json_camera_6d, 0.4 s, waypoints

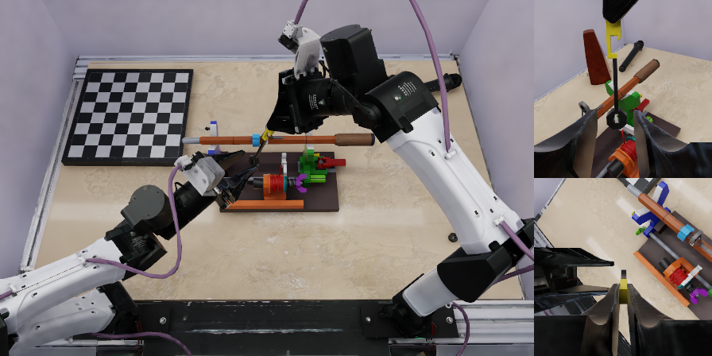R 13 -100 746, -73 -8 68, 65 -40 65, 7. L -43 -31 794, 74 -66 16, 67 70 -23, 33. Camera 957, -1 -48 -88
{"right": {"position": [0.013, -0.100, 0.746], "rotation": [-0.218, -0.915, -0.340, 0.646, -0.396, 0.652], "gripper": 0.007}, "left": {"position": [-0.043, -0.031, 0.794], "rotation": [-0.042, -0.278, -0.960, 0.673, 0.702, -0.232], "gripper": 0.033}}

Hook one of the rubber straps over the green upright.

{"right": {"position": [0.013, -0.101, 0.746], "rotation": [-0.218, -0.918, -0.332, 0.649, -0.390, 0.653], "gripper": 0.000}, "left": {"position": [-0.059, -0.021, 0.791], "rotation": [-0.020, -0.299, -0.954, 0.669, 0.705, -0.235], "gripper": 0.034}}
